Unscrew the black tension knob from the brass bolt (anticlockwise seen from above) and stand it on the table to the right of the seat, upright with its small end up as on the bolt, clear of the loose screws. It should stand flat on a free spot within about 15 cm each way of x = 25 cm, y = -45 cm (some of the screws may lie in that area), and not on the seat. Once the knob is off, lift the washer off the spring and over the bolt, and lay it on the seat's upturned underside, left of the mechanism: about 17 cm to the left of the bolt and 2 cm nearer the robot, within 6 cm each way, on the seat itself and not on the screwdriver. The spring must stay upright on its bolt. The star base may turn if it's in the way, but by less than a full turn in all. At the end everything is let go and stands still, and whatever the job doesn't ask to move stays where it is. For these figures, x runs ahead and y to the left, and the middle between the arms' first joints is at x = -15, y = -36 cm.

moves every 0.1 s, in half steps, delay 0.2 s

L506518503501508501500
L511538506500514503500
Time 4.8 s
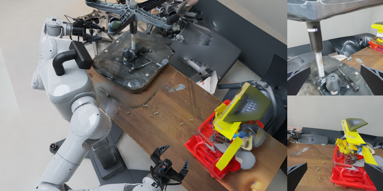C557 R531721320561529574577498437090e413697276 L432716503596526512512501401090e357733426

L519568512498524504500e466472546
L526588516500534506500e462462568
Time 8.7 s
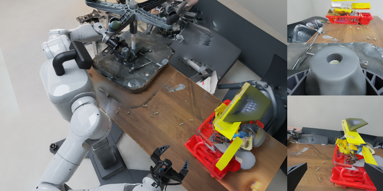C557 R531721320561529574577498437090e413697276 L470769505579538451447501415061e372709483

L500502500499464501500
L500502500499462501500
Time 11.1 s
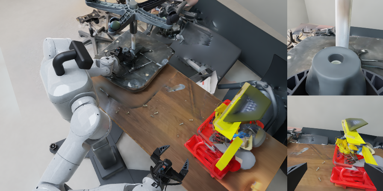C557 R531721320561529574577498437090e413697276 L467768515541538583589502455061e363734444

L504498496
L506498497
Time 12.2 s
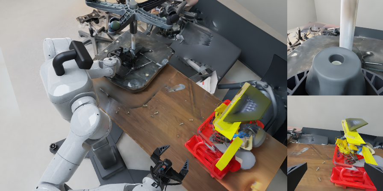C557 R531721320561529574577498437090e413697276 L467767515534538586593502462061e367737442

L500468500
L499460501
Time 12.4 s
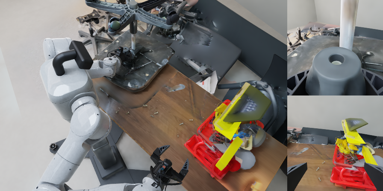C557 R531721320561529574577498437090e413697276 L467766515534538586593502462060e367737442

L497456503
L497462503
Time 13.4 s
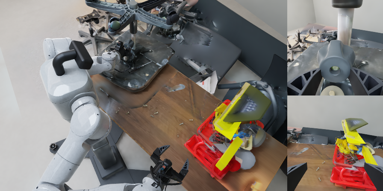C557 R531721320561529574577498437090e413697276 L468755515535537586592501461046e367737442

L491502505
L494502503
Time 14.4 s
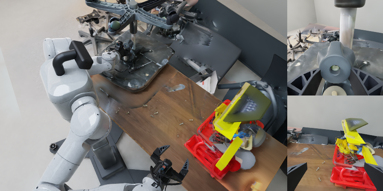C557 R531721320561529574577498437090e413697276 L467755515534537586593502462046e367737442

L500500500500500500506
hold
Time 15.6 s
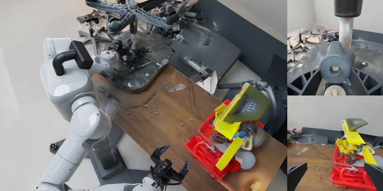C557 R531721320561529574577498437090e413697276 L466749510535538586592502461045e365737441

L563516400493540504500
L570520396493542504500e493496498
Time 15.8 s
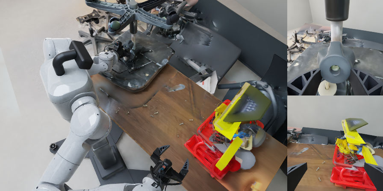C557 R531721320561529574577498437090e413697276 L470749502544540581588501452045e364736441

L578532408488536508500e529518490
L585544418484528512500
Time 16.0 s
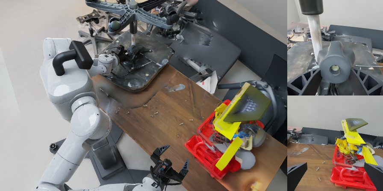C557 R531721320561529574577498437090e413697276 L478751492554542572579502439045e364736441

L596548432481522515500
L600550437481520518500
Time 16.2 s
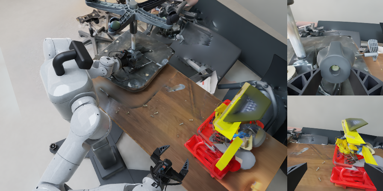C557 R531721320561529574577498437090e413697276 L485756484559549564573503432045e369739440

L597550437481520521500
L594552431479520522500
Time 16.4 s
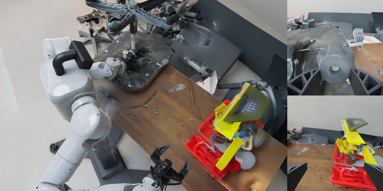C557 R531721320561529574577498437090e413697276 L494762477559558556567503426045e378742439

L589552425477520525500
L585552418474522525500
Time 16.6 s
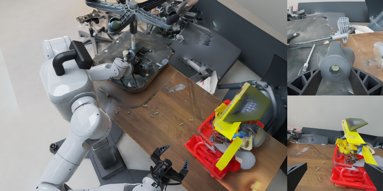C557 R531721320561529574577498437090e413697276 L502769471556568547562504421045e389745437

L578548413474522525500e604492518
L569546413474522527500e601480556
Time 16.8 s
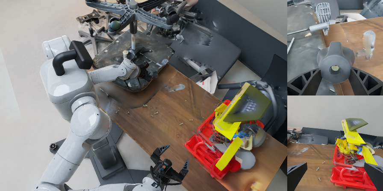C557 R531721320561529574577498437090e413697276 L508774465553575539557503418045e397746435

L560536424479524528500
L555530430481524529500
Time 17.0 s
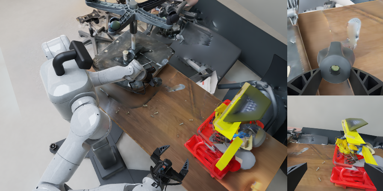C557 R531721320561529574577498437090e413697276 L515780454548584526550499413045e407745436

L543522432481522526500e589458545
L536512445485518519500
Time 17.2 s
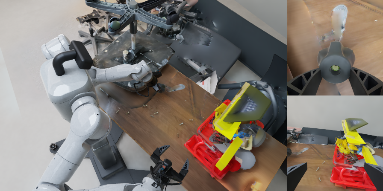C557 R531721320561529574577498437090e413697276 L520785446540590515543496410045e417742442

L525508465491512514500
L518506472493510510500e542470524
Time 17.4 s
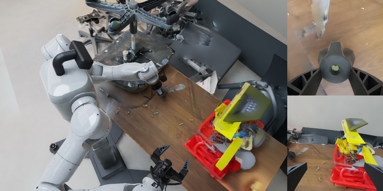C557 R531721320561529574577498437090e413697276 L523787439532594506536493407045e425738445

L512500486497504506500e523480519
L506498503
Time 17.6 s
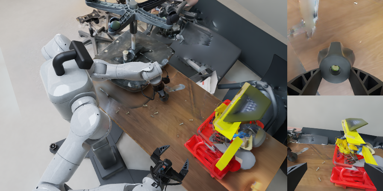C557 R531721320561529574577498437090e413697276 L525789435528596501533491406045e430735447

hold
hold
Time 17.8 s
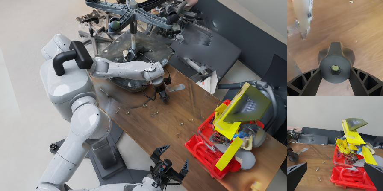C557 R531721320561529574577498437090e413697276 L526789435526596500532491406045e432734449

hold
hold
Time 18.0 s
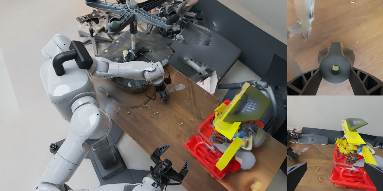C557 R531721320561529574577498437090e413697276 L526789435526596500533492406045e432733449

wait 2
L500502500500500506500
L503504500498500510500
L506502500498502513500e535470517
L507502502500500514500e540462523
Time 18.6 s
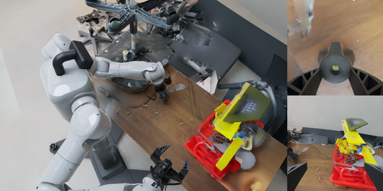C557 R531721320561529574577498437090e413697276 L526789435524597500533492406045e433733449

L507500513504500510500
L504502510501500507500
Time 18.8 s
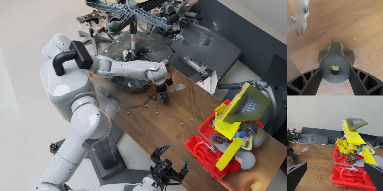C557 R531721320561529574577498437090e413697276 L526790433519598498533492406045e437730450

L503506500500500508500
L503506500500500511500e529466517
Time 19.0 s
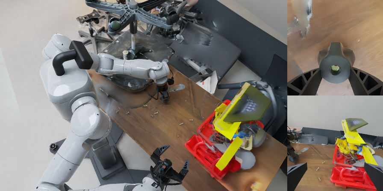C557 R531721320561529574577498437090e413697276 L527790435516599499533494406045e439728451

L504504499500502511500e532460522
L507502516503500509500
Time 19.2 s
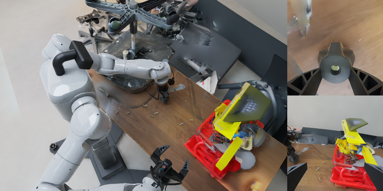C557 R531721320561529574577498437090e413697276 L527791433512599497533493406045e442725452

L505504511503498509500
L503502500500500506500
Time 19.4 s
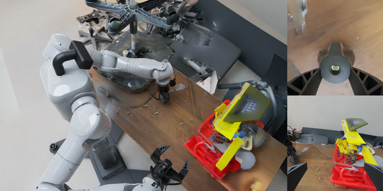C557 R531721320561529574577498437090e413697276 L528791435509600498534495406045e445722452

L501502499498502504500e517472515
L499506501e516468520
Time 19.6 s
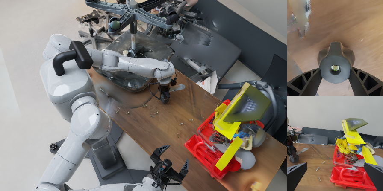C557 R531721320561529574577498437090e413697276 L528792435507600498534496406045e447720452

L501506516504500504500
L500504511
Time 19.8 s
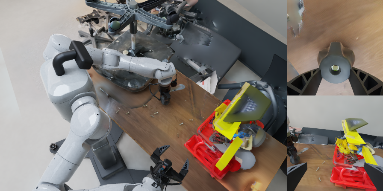C557 R531721320561529574577498437090e413697276 L528792433506600497533495406045e448718454

L500504500
L499508499e509478513
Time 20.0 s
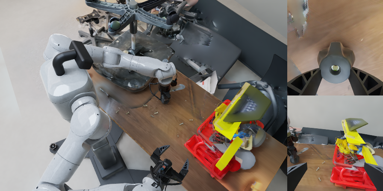C557 R531721320561529574577498437090e413697276 L528793435505600498533496406044e449717454

L499508501e512472516
L497508511
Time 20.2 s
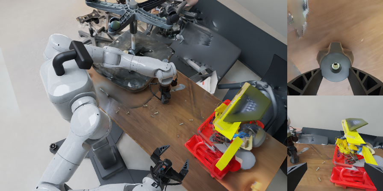C557 R531721320561529574577498437090e413697276 L529793433505600497533495406044e450715455

L500500500500500500500
L500500500
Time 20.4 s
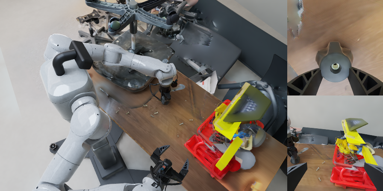C557 R531721320561529574577498437090e413697276 L529793433505600497533495406044e450713456

hold
hold
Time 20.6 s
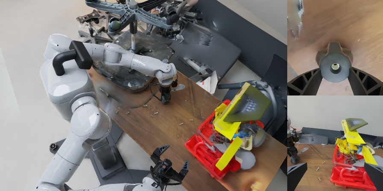C557 R531721320561529574577498437090e413697276 L529793433506600496533495406044e450713456

L498502504501500501528
L498502504501500501528
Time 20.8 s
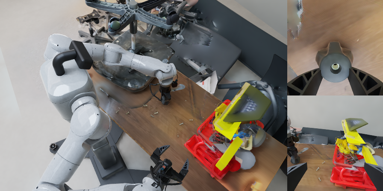C557 R531721320561529574577498437090e413697276 L529793433506600496533495406044e450713456

L499500501500500500518
hold
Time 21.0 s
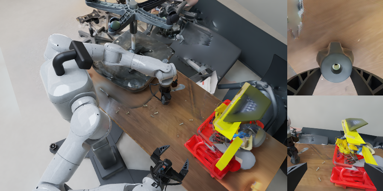C557 R531721320561529574577498437090e413697276 L529794433505600497533495406068e450713456

hold
hold
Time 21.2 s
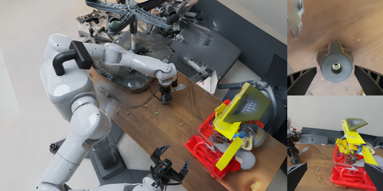C557 R531721320561529574577498437090e413697276 L529793433506600497532495406071e450713456

hold
hold
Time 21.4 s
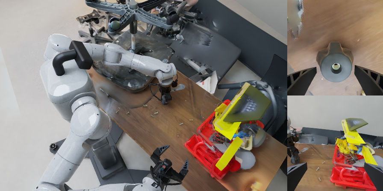C557 R531721320561529574577498437090e413697276 L529794433505600497533495406071e450713456

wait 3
L501494499503500494500
L501488499505500487500
L500478500509500478500
L499474501511500471500e460500554
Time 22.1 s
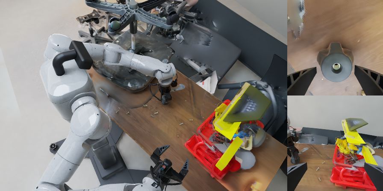C557 R531721320561529574577498437090e413697276 L529793433508600498533495406071e449714458

L496468501513500464500e450500558
L495462513517500460500
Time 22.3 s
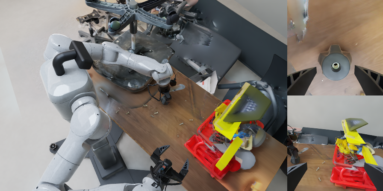C557 R531721320561529574577498437090e413697276 L530789433520598502534495406071e444715463

L476462528517500460500
L459470544520500462500
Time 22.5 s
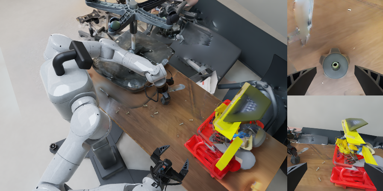C557 R531721320561529574577498437090e413697276 L530785435535593508534496406071e439715469

L441472563521500464500
L433470566521500464500
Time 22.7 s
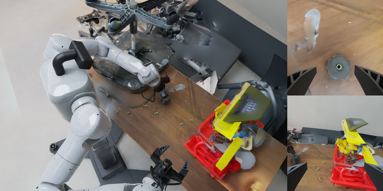C557 R531721320561529574577498437090e413697276 L527781439548586515534497406071e431716474

L411472572515502472500e368490555
L396474570508504479500e357474552
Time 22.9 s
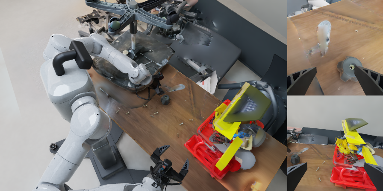C557 R531721320561529574577498437090e413697276 L522776446560577522534500406071e420716480

L389474577508502482496
L389472577509502483500
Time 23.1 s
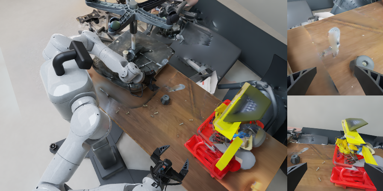C557 R531721320561529574577498437090e413697276 L515774450566572522533500405071e410714484

L389472577508504485500
L387472578506504486500
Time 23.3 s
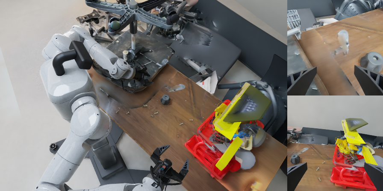C557 R531721320561529574577498437090e413697276 L503769460573564524532499405068e393706490

L387476584506504492500
L388478586504506499500
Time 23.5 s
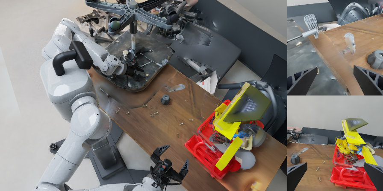C557 R531721320561529574577498437090e413697276 L495766465576560523530499405068e383699491

L394476589506506500495
L394474591506506500495
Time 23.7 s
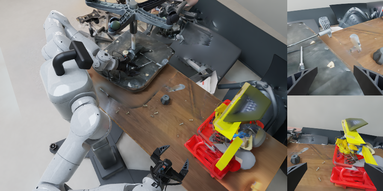C557 R531721320561529574577498437090e413697276 L485763472579557522528498404068e372686491

L399480597504508502500
L404486609503508503500e480390467
